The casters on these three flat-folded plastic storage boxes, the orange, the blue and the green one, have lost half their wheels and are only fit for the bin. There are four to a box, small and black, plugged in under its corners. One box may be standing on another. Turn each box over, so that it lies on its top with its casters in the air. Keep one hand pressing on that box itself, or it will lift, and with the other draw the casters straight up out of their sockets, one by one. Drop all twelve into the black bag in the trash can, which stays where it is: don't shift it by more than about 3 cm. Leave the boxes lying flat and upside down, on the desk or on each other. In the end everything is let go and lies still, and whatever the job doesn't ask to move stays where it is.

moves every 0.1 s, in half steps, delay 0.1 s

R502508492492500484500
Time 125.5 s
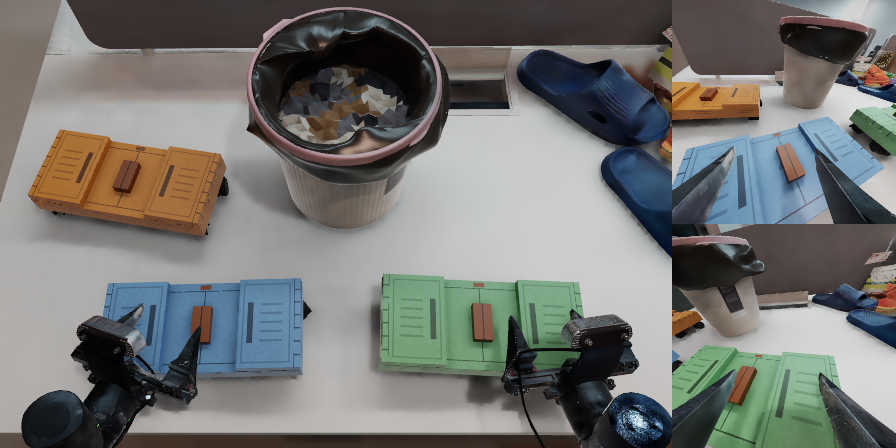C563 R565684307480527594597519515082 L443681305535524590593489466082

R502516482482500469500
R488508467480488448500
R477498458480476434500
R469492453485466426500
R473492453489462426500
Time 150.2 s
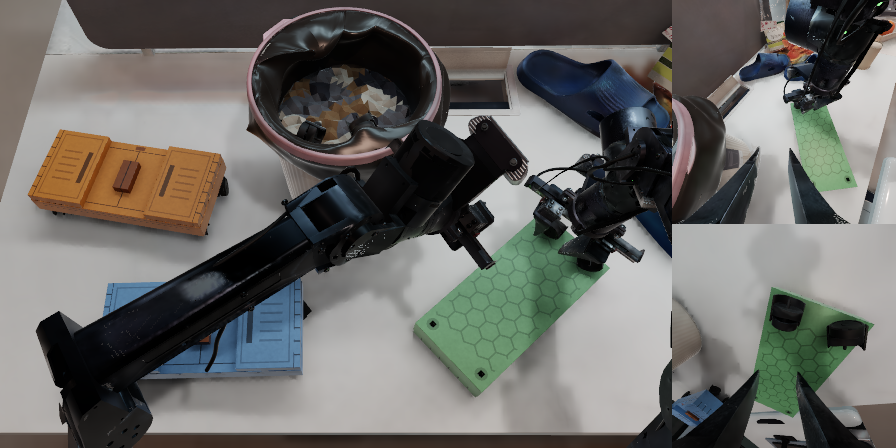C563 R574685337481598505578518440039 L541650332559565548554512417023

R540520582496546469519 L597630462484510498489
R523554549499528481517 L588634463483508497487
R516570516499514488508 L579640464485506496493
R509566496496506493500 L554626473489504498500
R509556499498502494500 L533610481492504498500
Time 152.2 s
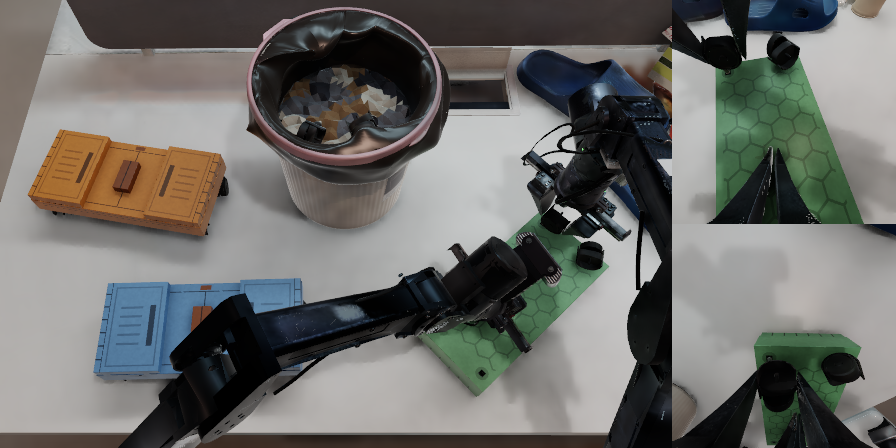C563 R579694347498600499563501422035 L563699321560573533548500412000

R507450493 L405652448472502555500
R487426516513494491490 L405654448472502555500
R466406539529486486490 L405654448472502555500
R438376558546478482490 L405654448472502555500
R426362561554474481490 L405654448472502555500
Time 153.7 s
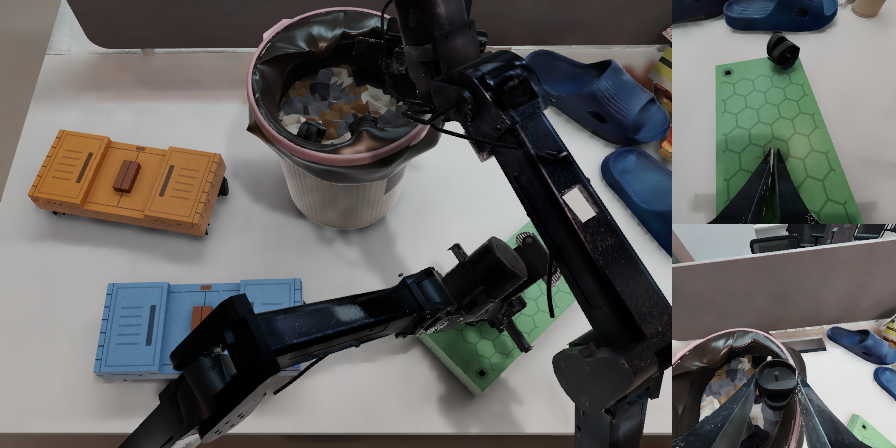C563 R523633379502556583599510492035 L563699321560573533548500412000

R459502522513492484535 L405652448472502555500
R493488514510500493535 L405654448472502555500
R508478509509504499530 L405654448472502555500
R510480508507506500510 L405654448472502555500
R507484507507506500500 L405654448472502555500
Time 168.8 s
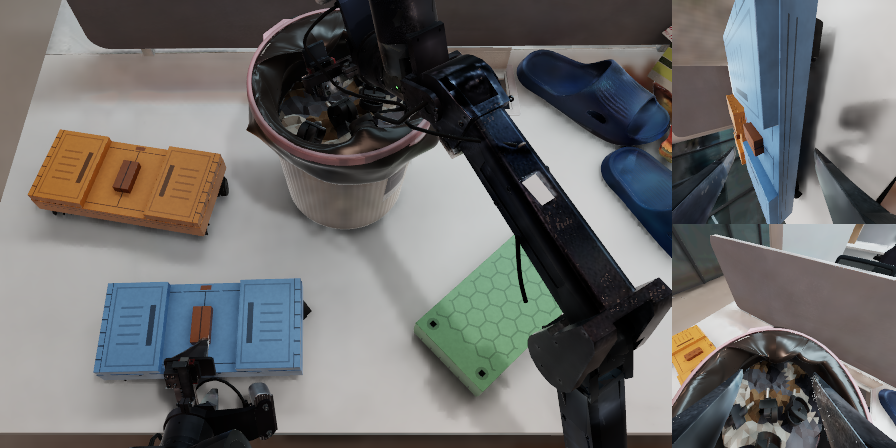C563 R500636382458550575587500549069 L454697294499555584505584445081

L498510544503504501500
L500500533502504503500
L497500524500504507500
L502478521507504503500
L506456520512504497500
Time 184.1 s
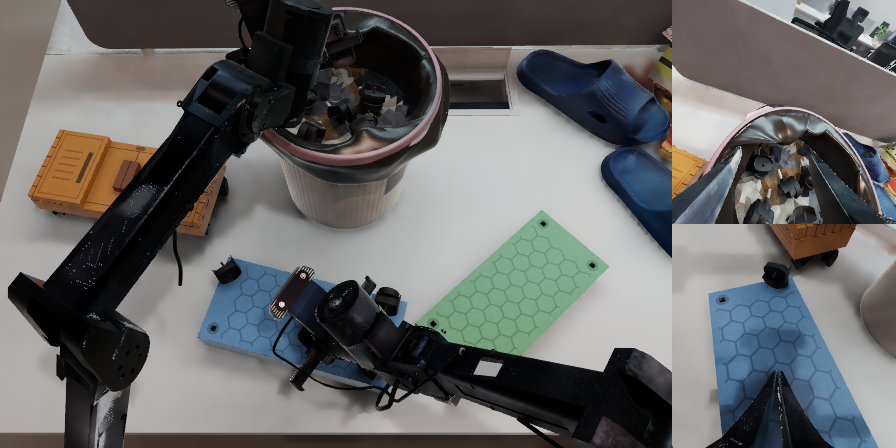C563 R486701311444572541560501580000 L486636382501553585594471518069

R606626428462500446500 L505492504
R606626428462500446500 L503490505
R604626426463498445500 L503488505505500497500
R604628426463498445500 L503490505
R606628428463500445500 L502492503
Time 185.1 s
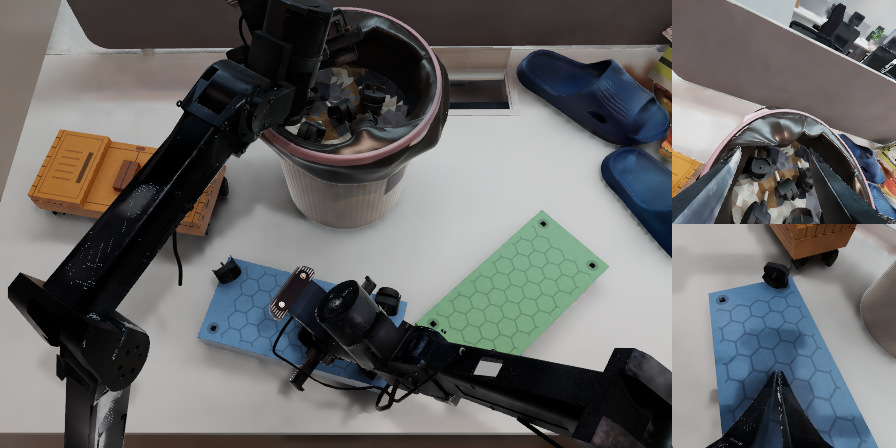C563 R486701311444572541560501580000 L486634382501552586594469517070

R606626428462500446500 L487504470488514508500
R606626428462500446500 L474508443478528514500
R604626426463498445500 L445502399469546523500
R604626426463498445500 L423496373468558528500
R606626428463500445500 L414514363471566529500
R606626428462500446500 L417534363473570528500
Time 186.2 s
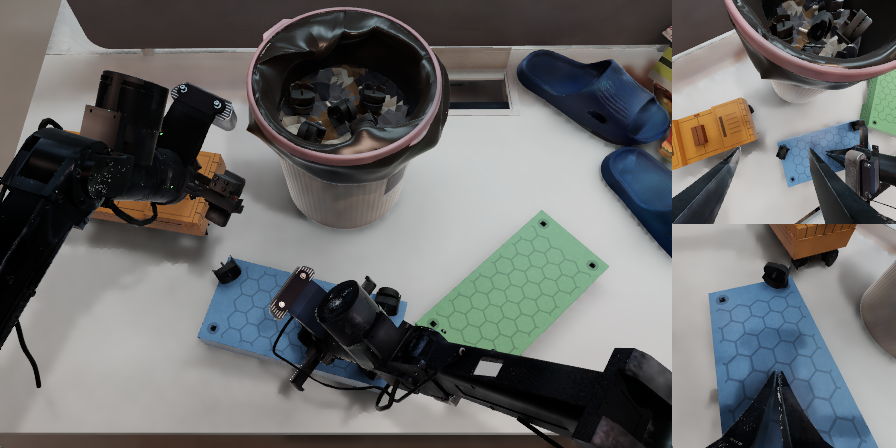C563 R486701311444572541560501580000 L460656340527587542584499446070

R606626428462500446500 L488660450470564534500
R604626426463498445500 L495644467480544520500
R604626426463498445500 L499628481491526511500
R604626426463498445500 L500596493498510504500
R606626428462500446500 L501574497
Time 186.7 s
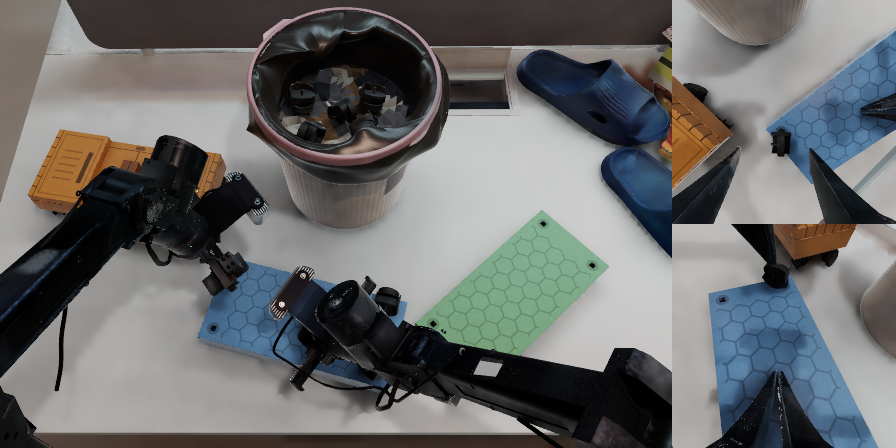C563 R486701311444572541560501580000 L458689332520596517560502420070

R606626428462500446500 L499552496497500499460
R604626426462500446500 L499542491494500502460
R604626426463498445500 L498526489494500502460
R604626426463498445500 L498516489496500501463
R604626426463500445500 L494508494497500502473
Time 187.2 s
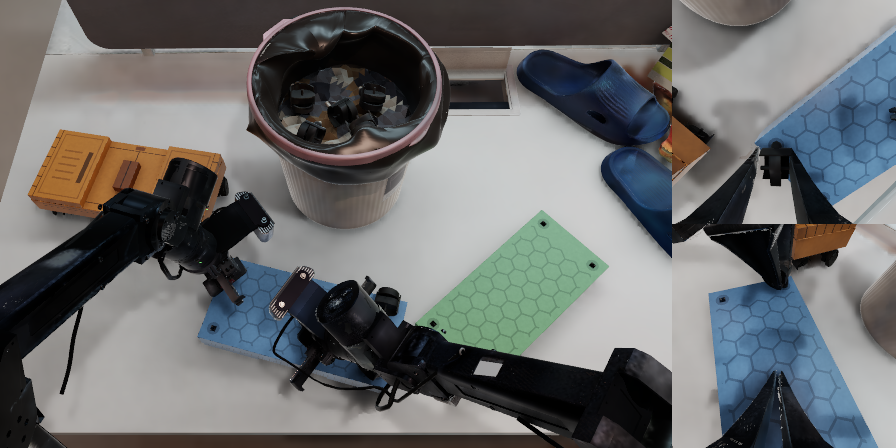C563 R486701311444572541560501580000 L458698331521596516559500419028

R606626428462500446500 L494506494497500502473
R606626428462500446500 L494502492497500502473
R604626426463498445500 L494500492
R604626426463498445500 L493490490
R604626426463498445500 L493480490495498503490
R606628428462500446500 L492470488495498503490
R606626428462500446500 L492464488
R606626428463500445500 L492460488
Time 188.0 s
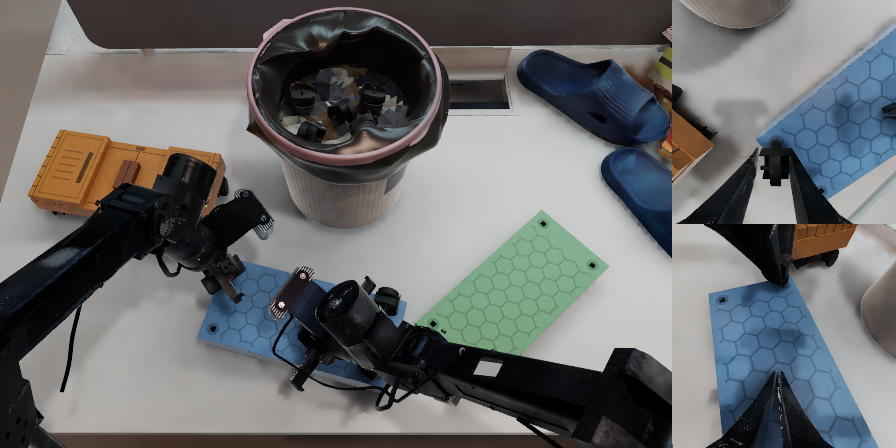C563 R486701311444572541560501580000 L458695331520597515559500419028

R606626428463500445500 L493466486494498502490
R606628428463500445500 L497446495500498500490
R604628426463500445500 L499420510508494497490
R606626428463500445500 L499376532527488490490
R607626429463500445500 L496352541537482483490
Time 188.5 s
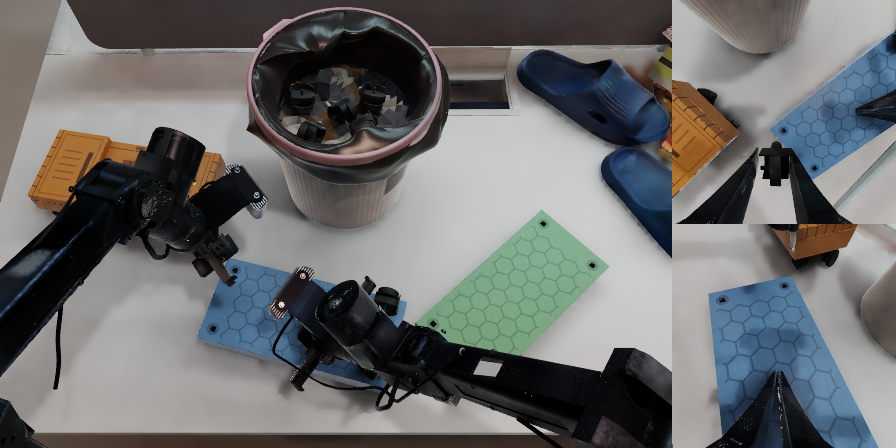C563 R486701311444572541560501580000 L458680334521595522561505421028

R606626428463500445500 L495334547544480480490
R606626428463500445500 L497332545545478477490
R606626428463500445500 L512338557546476475490
R606626428463500445500 L526338572548476471490
R606626428463500445500 L561376596540480466490
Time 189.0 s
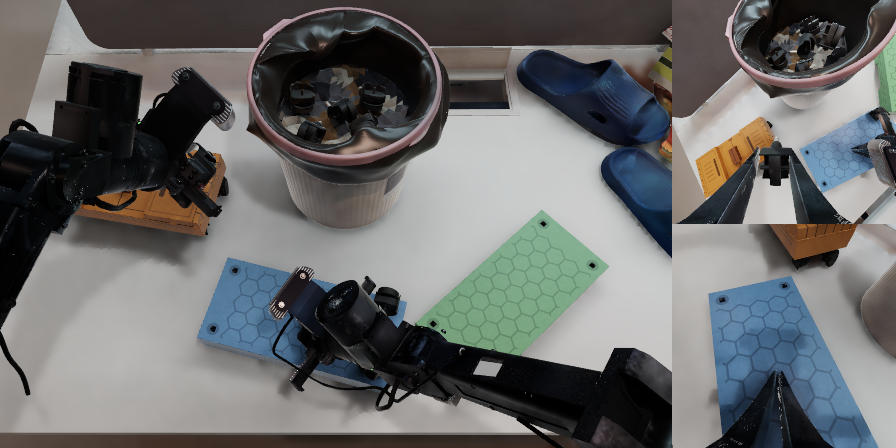C563 R486701311444572541560501580000 L459640347530574560574521436028

R606628428463500445500 L589416616531482463490
R607626429463500445500 L613470627521488462490
R607626429463500445500 L620492627516492463490
R606626428463500445500 L622508623515496461490
R604626426463500445500 L622516618517496460490
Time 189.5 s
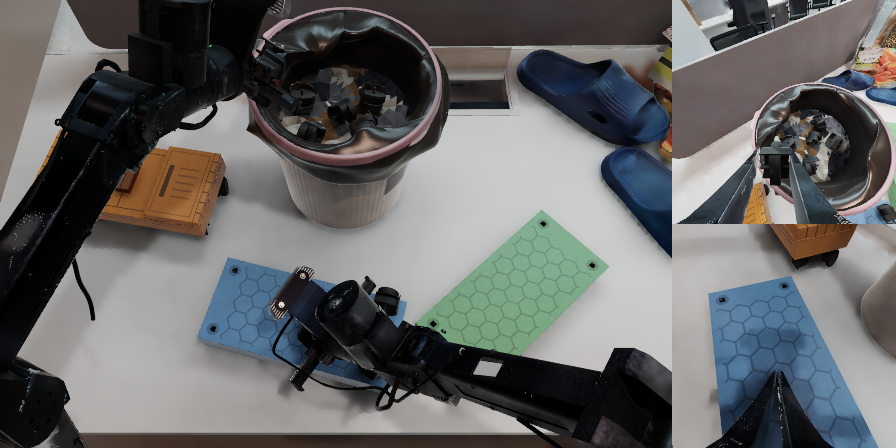C563 R486701311444572541560501580000 L482628374540550576584512447028

R606626428463500445500 L602524596513496465490
R607628429463500445500 L581524576510498472490
R607628429463500445500 L542506542506498484540
R606626428463500445500 L517492518503498491540
R604626426463500445500 L504484502504498495536
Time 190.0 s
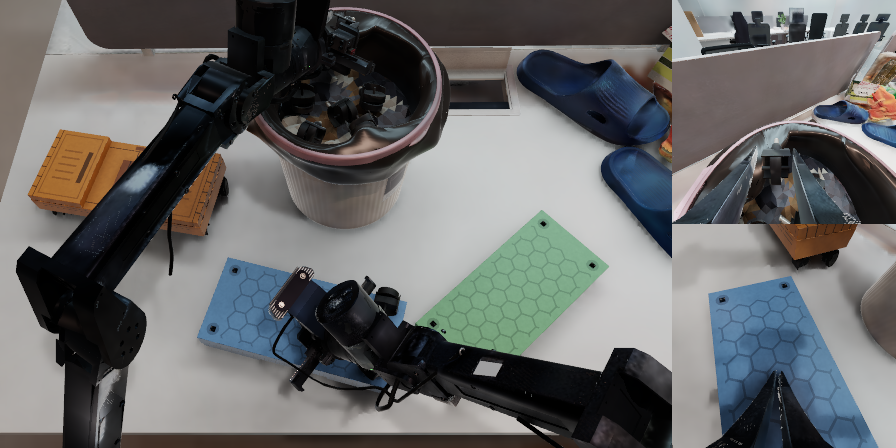C563 R486701311444572541560501580000 L501636392547537580586500449044

R606626428463500445500 L502492499502498496516
R607626429463500445500
R606626428463500445500 L501496497
R606626428462500446500 L501492497
R606626428463500445500 L501492497
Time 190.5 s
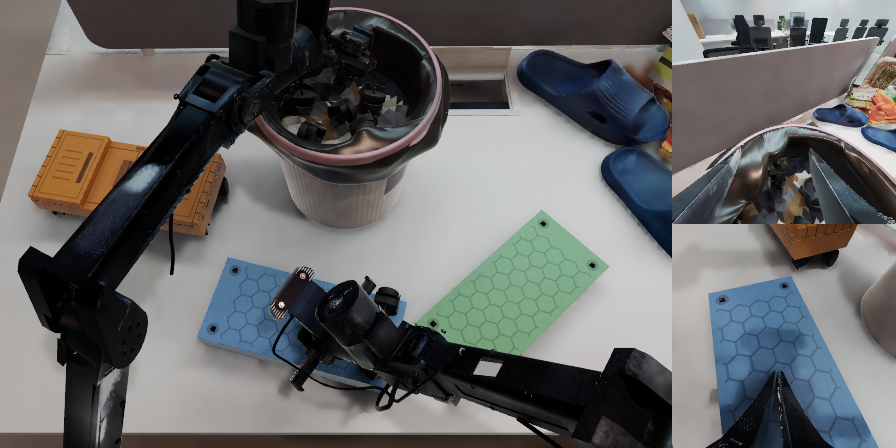C563 R486701311444572541560501580000 L501635393547536580586499450070

R606626428463500445500 L500494500
R606626428463500445500
R606626428463500445500
R606626428463500445500
R597620433466500448500 L490502471494504506500
R589614439469500453500 L480504441491506511500
R558574464480500470500 L467502392488510515488
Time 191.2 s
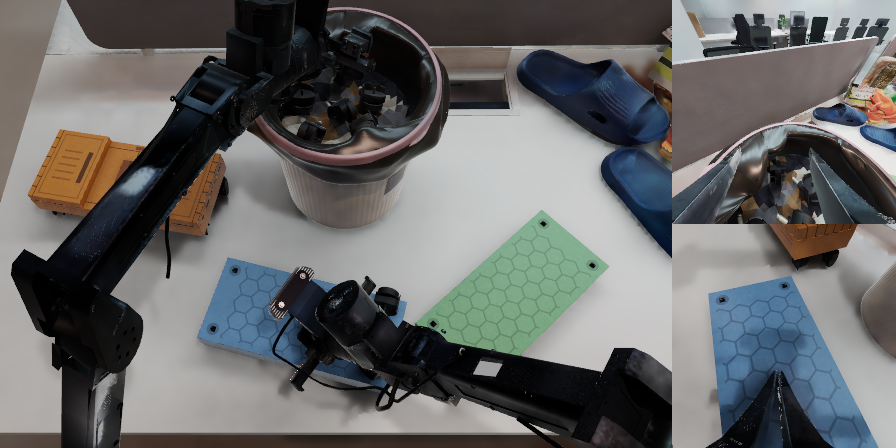C563 R486701311444572541560501580000 L500635390547538580586499450070

R524532489491500487500 L459500362489514519488
R513510494494500492500 L454504348490516521481
R506492498498500494500 L451510347490518521487
R539472476489504483517 L453530349490520521481
R573452454482506473517 L454542348493520522487
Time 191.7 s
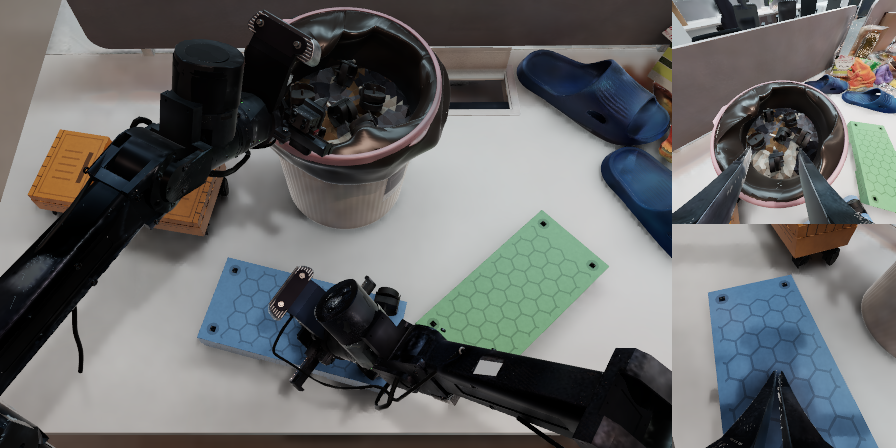C563 R487700310446575539560501580002 L489633357548549572581506441044

R604428433480510470535 L471576366492526520481
R626426414478510467524 L486604382491532518487
R591470437487510480534 L505640410484536516481
R543514471495508496523 L518652426482536512487
R516556492500504500521 L523656437481534508483
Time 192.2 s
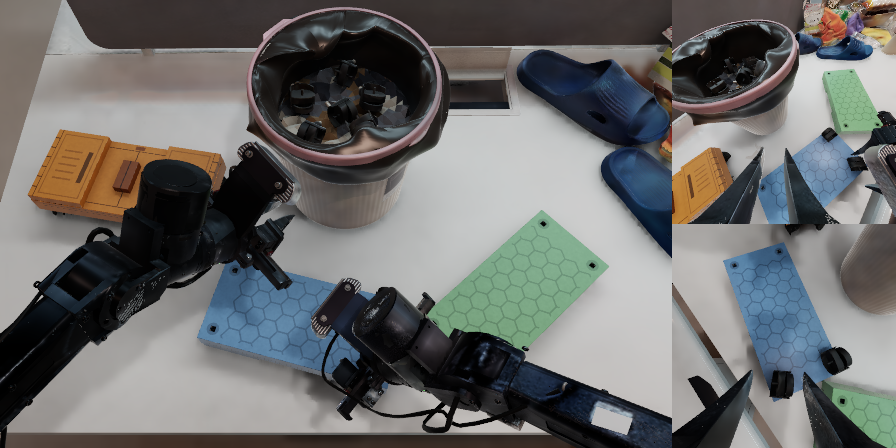C563 R506687297461586533564500576054 L483654328555562556565510425014

R504562499501502502511 L523654437482534505489
R503554501502502499506 L516646444485528503500
R506546498501500497500 L509642448487524502500
R506526501501500497460 L503612465489516502500
R504512502501500497460 L502586477492510503500
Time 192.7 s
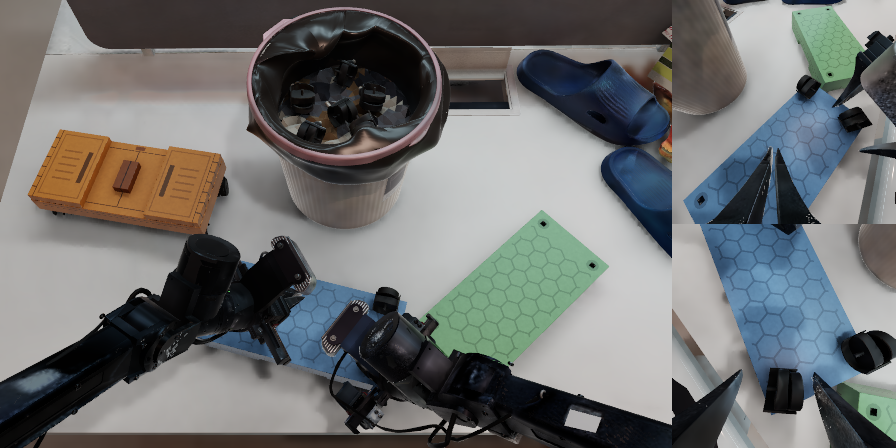C563 R508700295462587532565501576063 L485689314561571535549501413000

R502500503500500500460 L497558485495504503500
R503498501500500500463 L493546483493502504500
R502496499500500500472 L481550474486500512500
R500494500500500500472 L468562466480498520500
R500494500500500500472 L448582443469496530500
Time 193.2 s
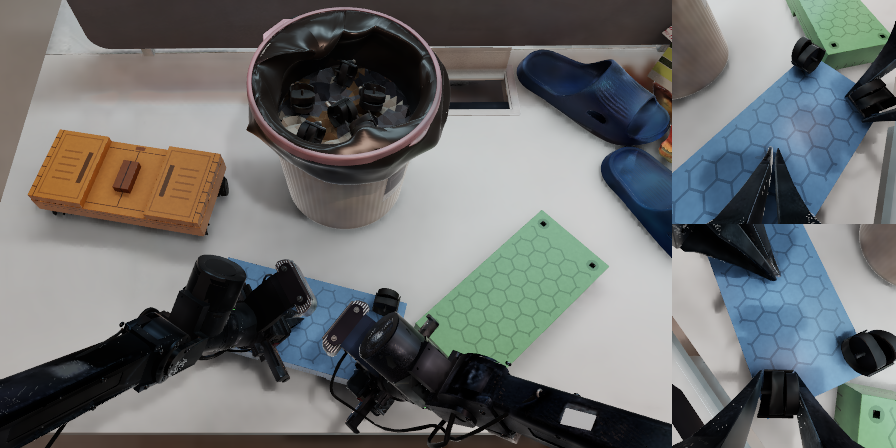C563 R508700295463587532566500575028 L484699312560573532547500412000

R502496499 L425608420458496542500
R503494501 L419614414456494546500
R504492499499500498490 L414618411454494547500
R505482497 L414616411454494547500
R505472497 L415614412456494546500
R506466498 L415616412454494547500
R500500500 L500500500500500500500
R500500500500500500490 L500500500
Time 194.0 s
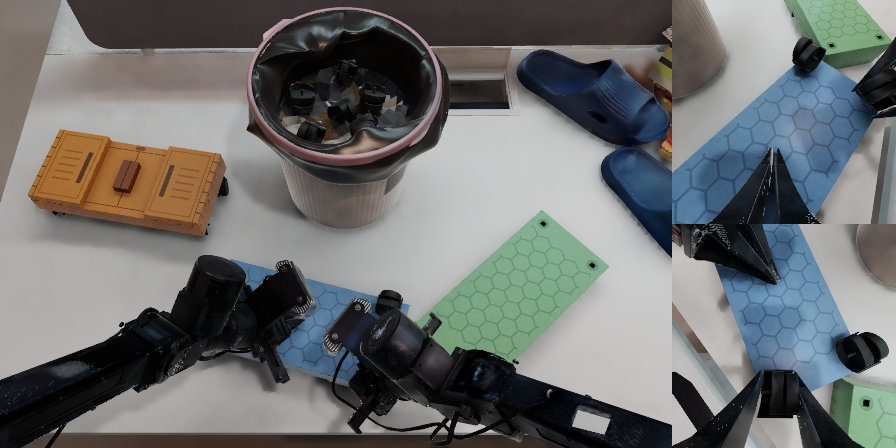C563 R509697295463588531566501575028 L485697312562572533547500412000

R502504499 L493524490492500506500
L495518489492502503500
L498514489494502502500
L498514489494502502500
L498514489494502502500
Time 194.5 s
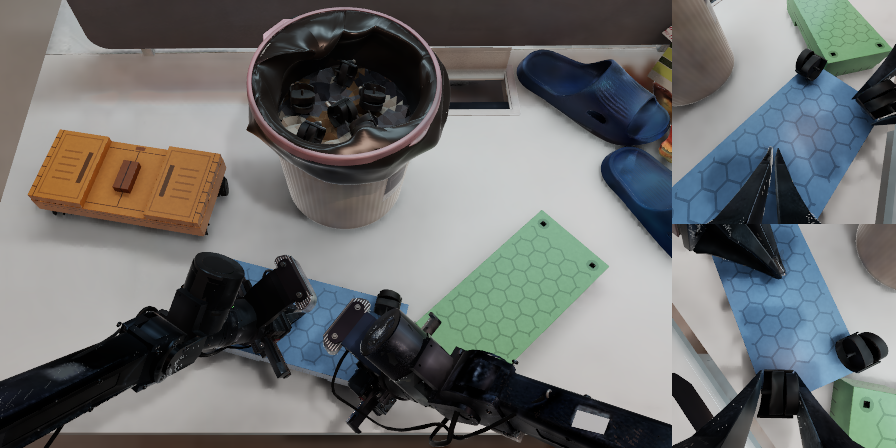C563 R509697295463588531566501575028 L485697313561571534547501412000

L499510491
L498506494
L501504497
hold
hold
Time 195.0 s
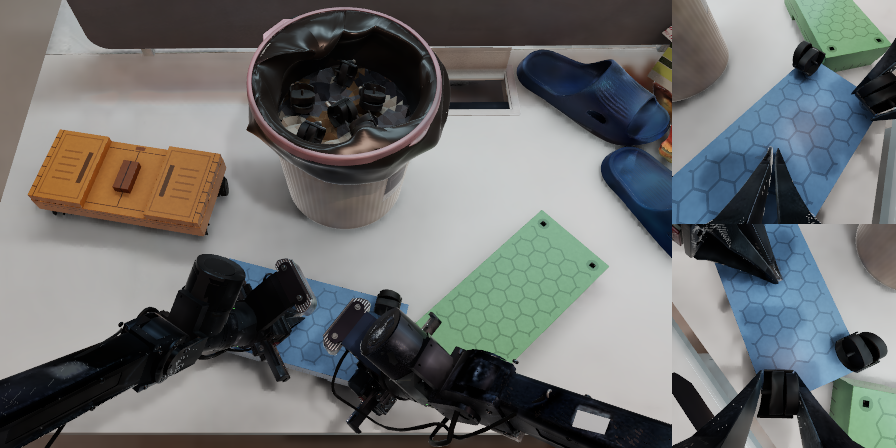C563 R509697295463588531566501575028 L485699312561573532547499412000

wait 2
L498510497498500504500
L494520492497502507500
L482536483490500514500
L470552472484498520500
L449576452474496529500
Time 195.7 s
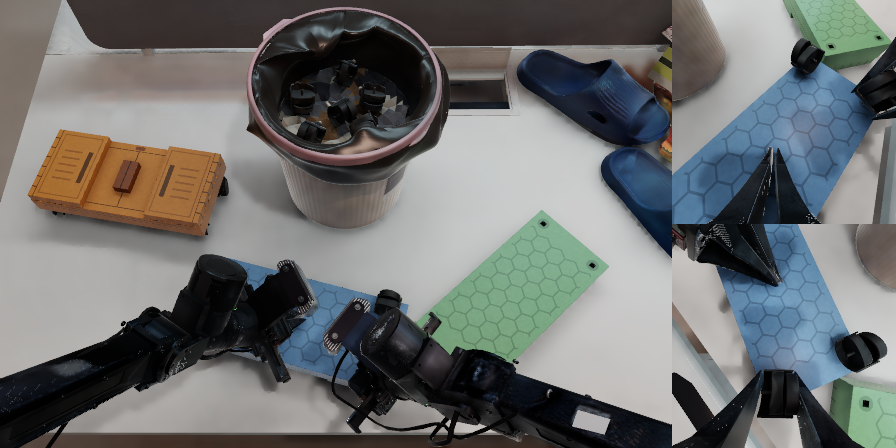C563 R509697295463588531566501575028 L485699312561573531546499411000

L431598433466494539500
R502500499 L419610422461492545500
R502502499 L407620411455492552500
R503496498 L407618411457492550500
R503492498 L408616412457492550500
R503484498499500498490 L408616412457492550500
R503478501 L408616412457492550500
R499470503 L408616412457492550500
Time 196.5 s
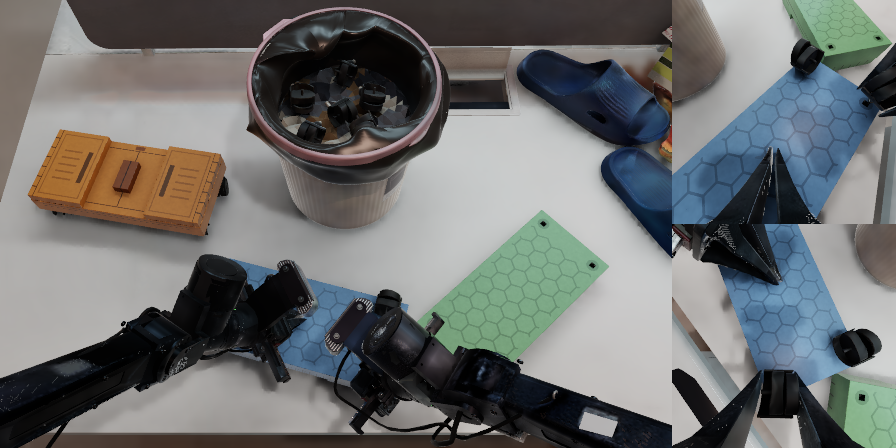C563 R510695294464588530566501576028 L485699312561573531546499411000

R495468503 L408616412457492550500
R497468502 L408616412457492550500
R500470500500500500490 L408616412457492550500
R497450509504502502490 L408616412457492550500
R489432519508502504490 L408616412457492550500
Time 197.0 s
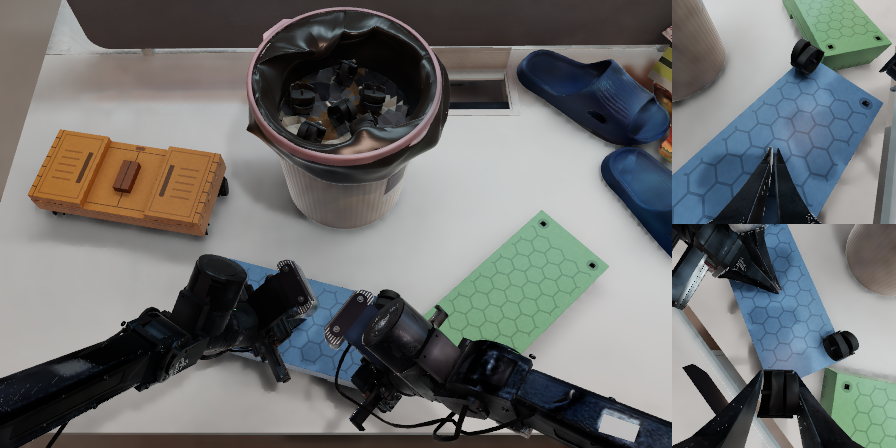C563 R510688294465589530566501575028 L485699312562573531546499411000

R483402550519506514490 L408616412457492550500
R482388570525510519490 L408616412457492550500
R484372588533512524490 L408616412457492550500
R485366589534510526490 L408616412457492550500
R485362589536510529490 L408616412457492550500
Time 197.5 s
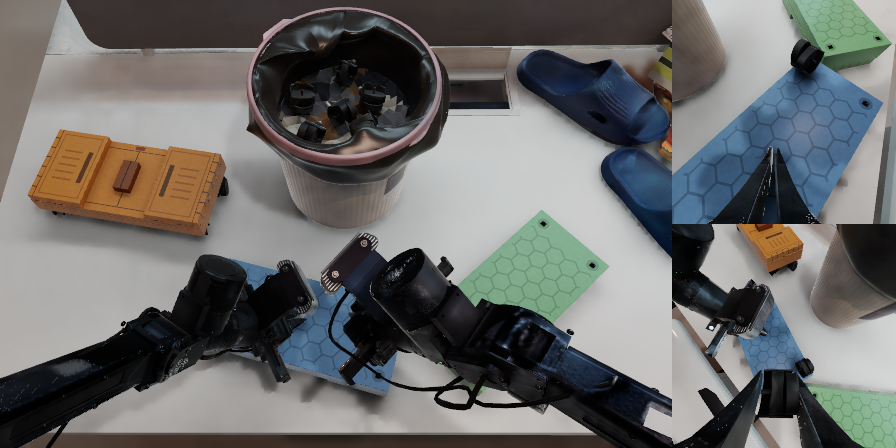C563 R506665307456578545571499571028 L485699312562573531546499411000

R482358589538510532490 L408616412457492550500
R479364598537510533490 L408616412457492550500
R475366608538510535490 L408616412457492550500
R476404626534514530490 L408616412457492550500
R478436640531518525490 L408616412457492550500
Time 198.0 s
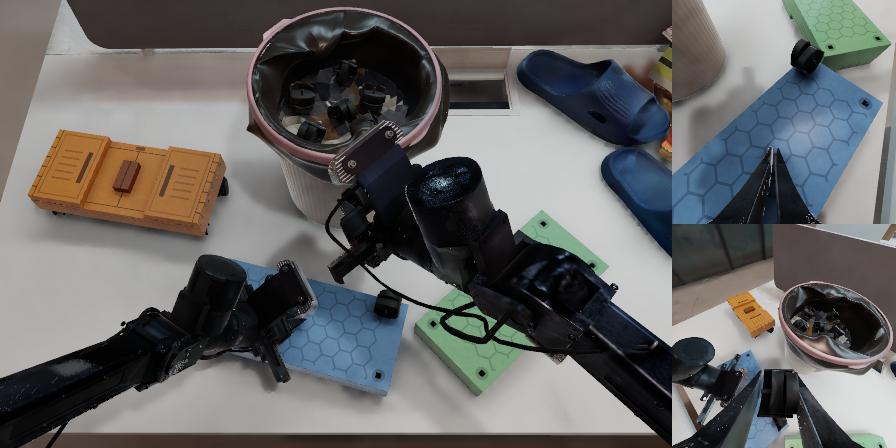C563 R503635330447551567578499563028 L485699312562572531546499411000

R485482647523522516490 L408616412457492550500
R488504645518522512490 L408616412457492550500
R493512615513518508490 L408616412457492550500
R495508587510512508490 L408616412457492550500
R499490546510506508540 L408616412455492552500
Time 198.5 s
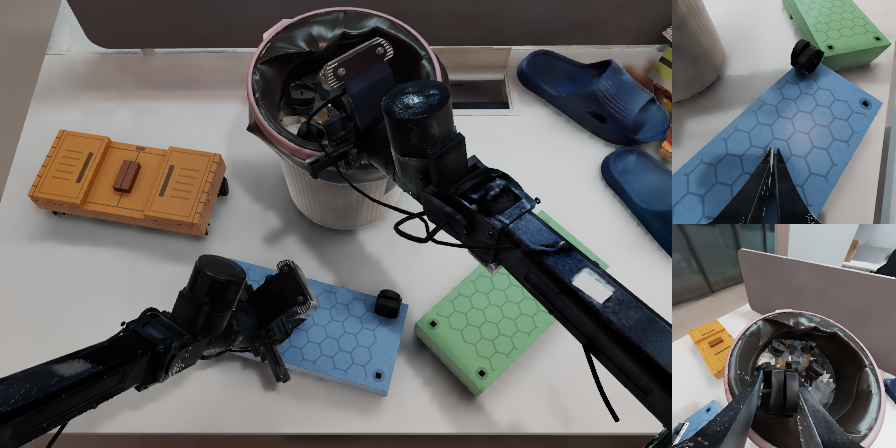C563 R500638360454540579587499550028 L485699312562572531546499411000

R498478518510502508540 L408616412457492550500
R497474507509500506536 L408616412457492550500
R498480504506500506516 L408616412455492552500
R498482504505500504500 L408616412455492552500
R498482504505500504500 L408616412457492550500
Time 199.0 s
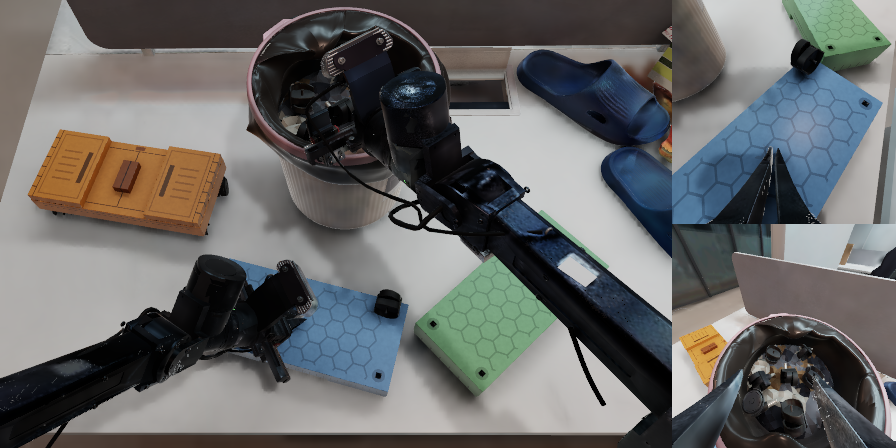C563 R500638363455538581587500549070 L485699312562572531546499411000

R498482504505500504500 L408616412457492550500
R499488503 L408616412457492550500
R499492503 L408616412455492552500
R500494500 L408616412455492552500
L408616412457492550500
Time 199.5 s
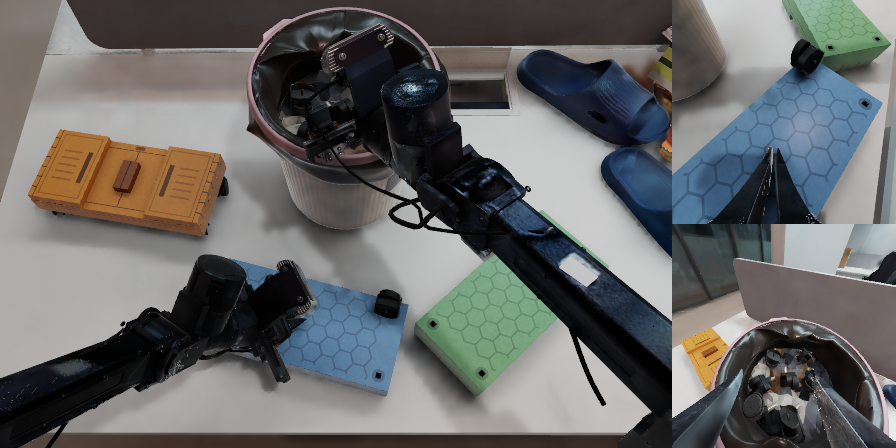C563 R500636364455536581587500549070 L485699312562572531546499411000

L408616412457492550500
L408616412457492550500
R511508469494494492500 L408616412455492552500
R521518438487488484500 L408616412457492550500
R538524391478478471500 L408616412457492550500
R550530361475470462500 L408616412457492550500
R547550351473456456500 L408616412455492552500
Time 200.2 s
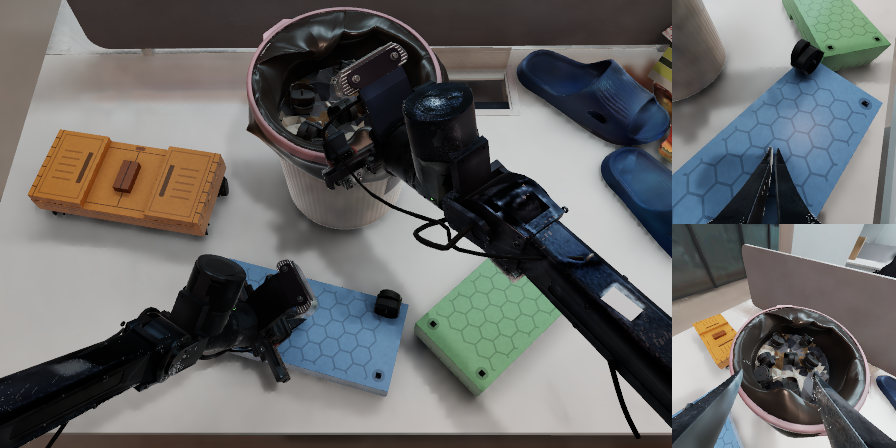C563 R505636351452546575583496556070 L485699312562572531546499411000

R542570357473446456500 L408616412456492553500
R525616390470440455500 L408616412455492552500
R517642417470440458500 L408616412457492550500
R508664440468448463500 L408616412458492552500
R504668445469454468500 L408616412458492552500
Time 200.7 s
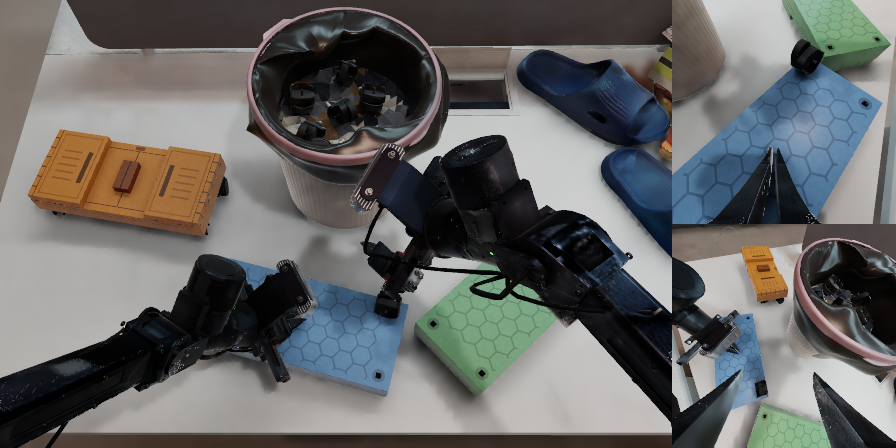C563 R513655325446573542552490585070 L485699312562572531546498411000

R501660458475464476500 L408616412458492552500
R499652469482472483500 L408616412457492550500
R499626484489484491500 L408616412457492550500
R499604488494492494500 L408616412458492552500
R502578492 L408616412458492552500
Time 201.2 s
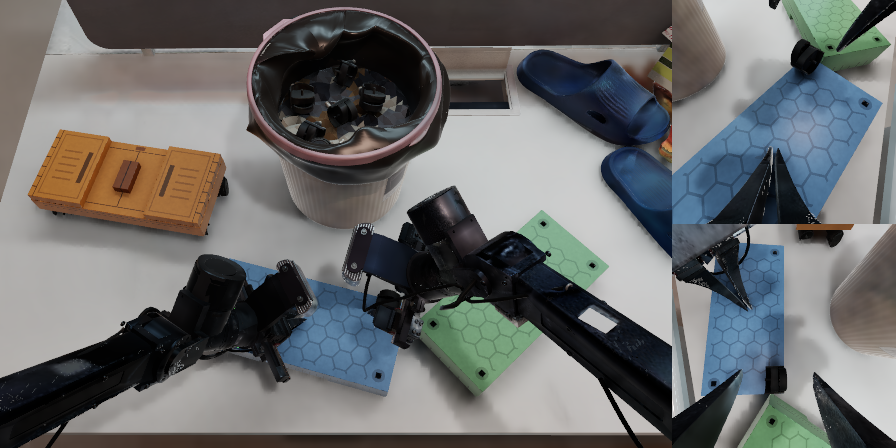C563 R514688318452586518532498595070 L485699312562572531546498411000

R503568491496496498500 L408616412458492552500
R503550491494496499460 L408616412458492552500
R502538489494498499460 L408616412458492552500
R504524488494498499460 L408616412458492552500
R504516488493498497463 L408616412458492552500
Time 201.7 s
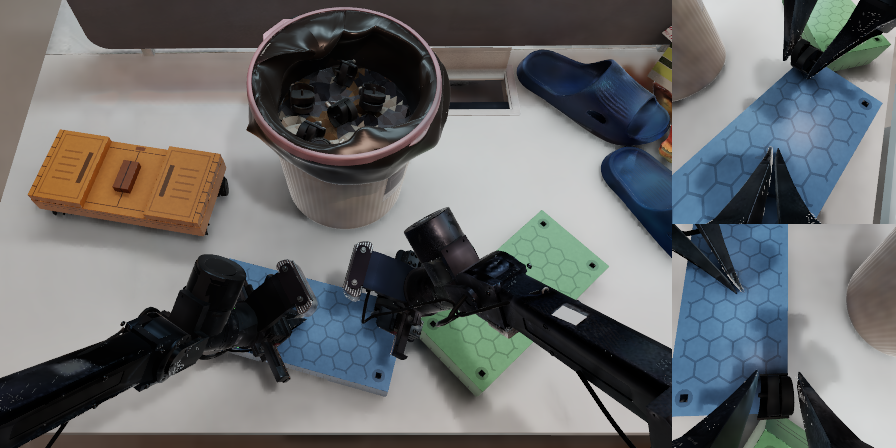C563 R514699317452586517531498595033 L485699312562572531546498411000

R506512491495498496472 L408616412458492552500
R506510491495498496472 L408616412458492552500
R507508488495500496472 L408616412458492552500
R507504488495500496490 L408616412458492552500
R507496488494498494490 L408616412458492552500
R509488489494498494490 L408616412458492552500
R508480487493498497490 L408616412455492552500
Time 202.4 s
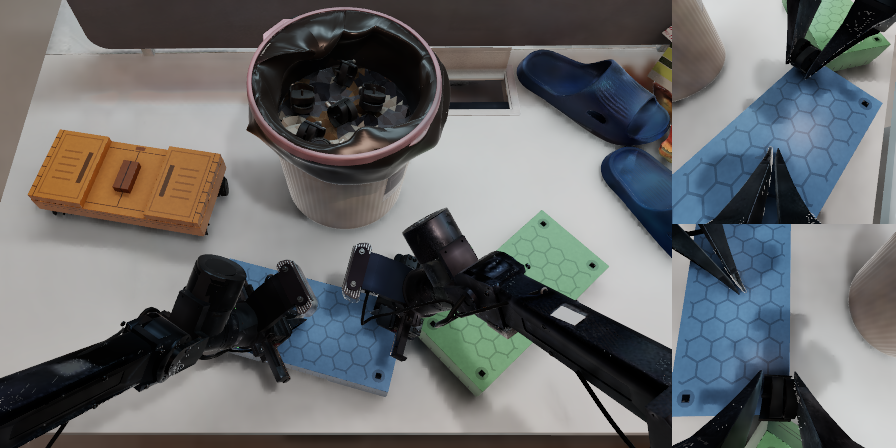C563 R514698317452586517530499595028 L485699311562572530546499411000

R507472488 L408616412455492552500
R505466489 L406616413458492552500
R504464492 L406616413458490552500
R506466487492500498490 L406616413458490552500
R506460479487500499490 L406616413458492552500
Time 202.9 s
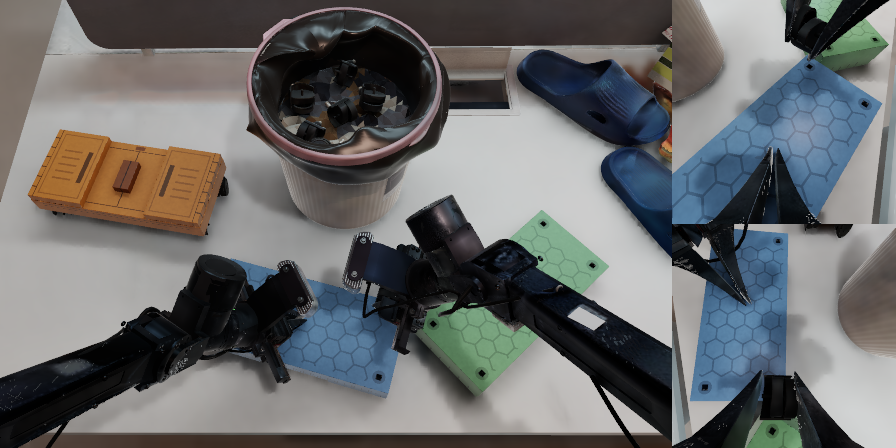C563 R514690317452586517531499595028 L486699311562572530545498411000

R500422493478516514490 L406616413458492552500
R496394508468532528490 L406616413456490553500
R497368521471540536490 L406616413458490552500
R497360524475542538490 L406616413456490553500
R499354524488536537490 L408616415458492552500
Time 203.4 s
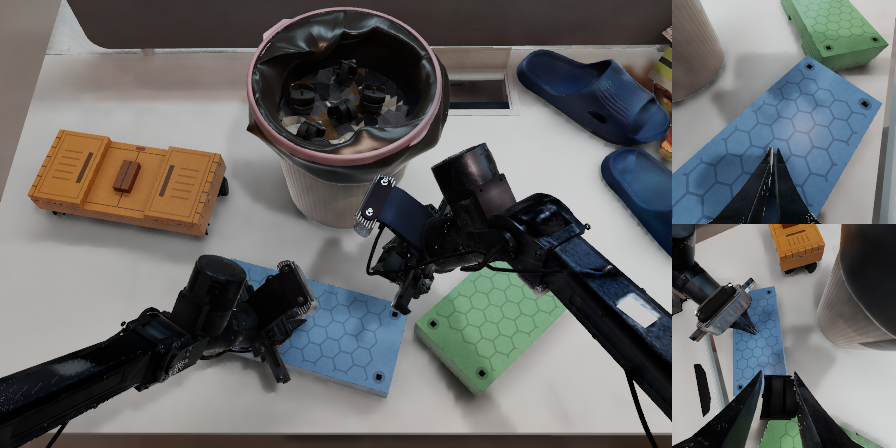C563 R513666322440578518547516587028 L486699311562572530545498411000

R501352526500532533490 L406616413458492552500
R505362554517532525490 L406616413456492553500
R508372584527536518490 L406616413456490553500
R509426626530542506490 L406616413456490553500
R507472651528544498490 L406616413458492552500
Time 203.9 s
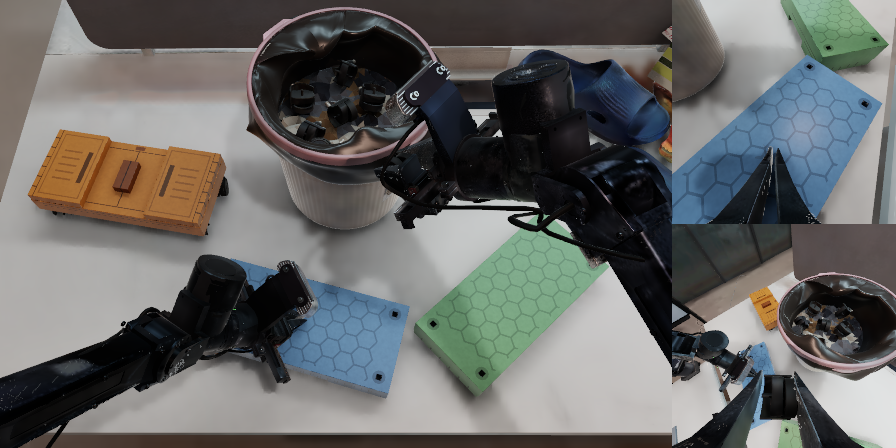C563 R513631336433558546565517574028 L486699311562572530545498411000

R508516660523544492490 L406616413458492552500
R510530659524544489490 L406616413458490552500
R505532626518534491490 L406616413456490553500
R500534594512526492490 L406616413456490553500
R499518546505514497540 L406616413458492552500
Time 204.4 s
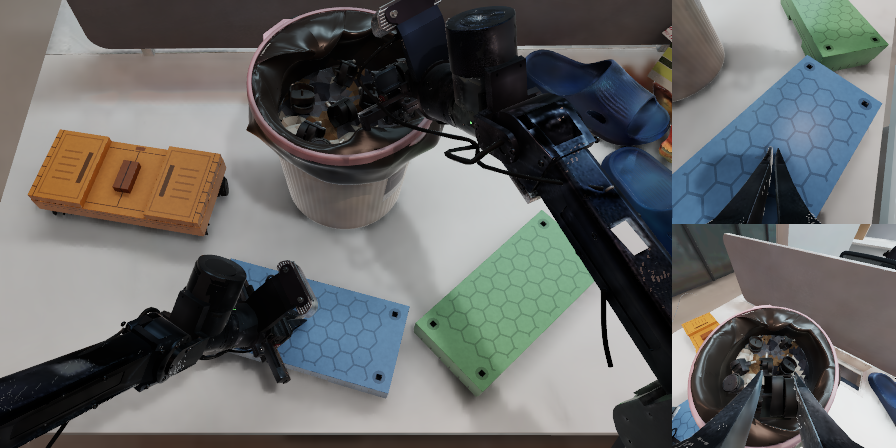C563 R514634369455551573585501552028 L486699311562572530545498411000

R501504519502506499540 L405616414458492552500
R499498503501502502536 L406616413456490553500
R499504503500500500516 L406616413456490553500
R500512500 L406616413456490553500
R500508500 L406616413458492552500
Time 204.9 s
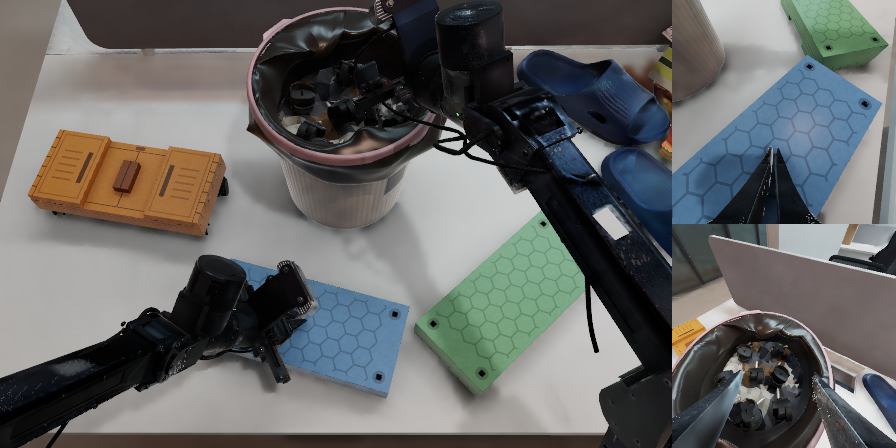C563 R514635374458549576588500548070 L486699311562572530545498411000

R500508500 L406616413458492552500
R500508500 L406616413456492553500
R500508500 L408616415456490553500
R499506498 L406616413456490553500
L406616413458492552500
L406616413458492552500
L406616413458490552500
L406616413458490552500
L436584444471494536500
L465550473484496523500
L482524488493496512500
L498498504502498503500
L489482509499492503514
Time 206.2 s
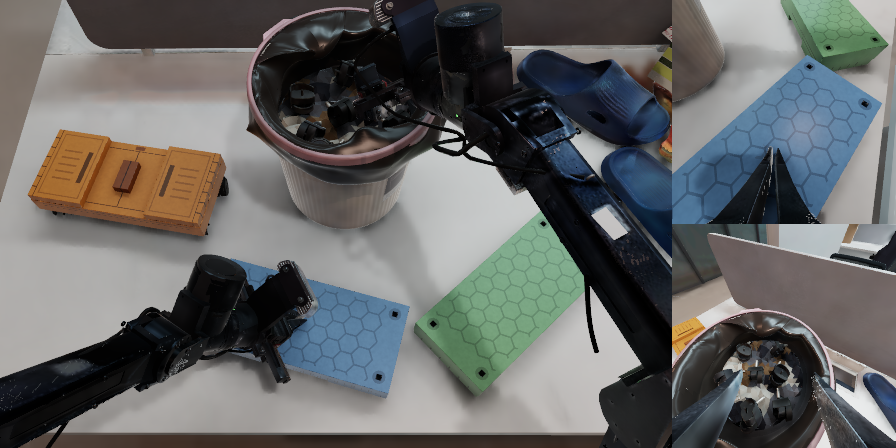C563 R514636374458550576588500548070 L486699311562572530545498411000

L481466515498488501508
L451454545497462488522
L425452571497440478516
L405470577490426471530
L400482574488422467521
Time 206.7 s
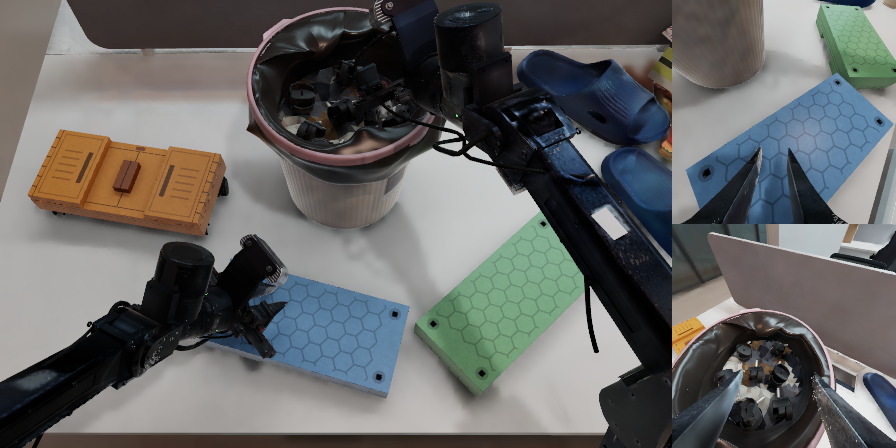C563 R514636374458550576588500548070 L475692320558569544567491426028

L401486571483424461531
L403484571483424456521
L408486568484426451529
L408494564485428448519
L409500558485432445510
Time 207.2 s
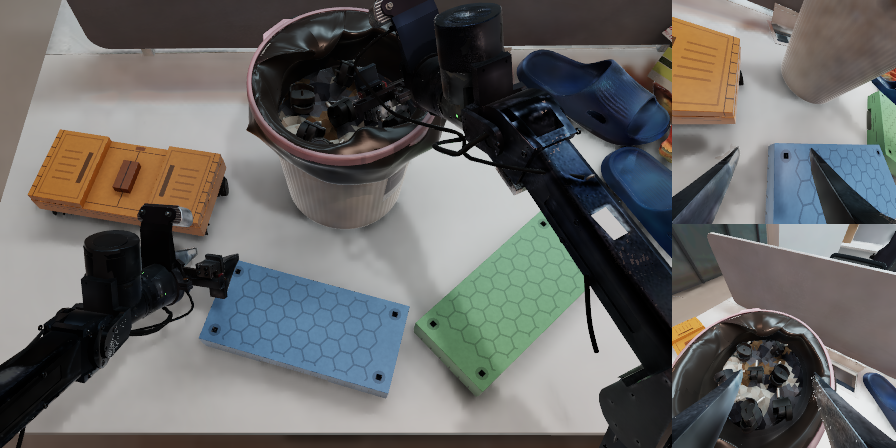C563 R514636374458550576588500548070 L451691335544561566589459480076

L410502553488434446500
L430502539492448455500
L447500528493462464500
L473496518497480481500
L489494509500492493500
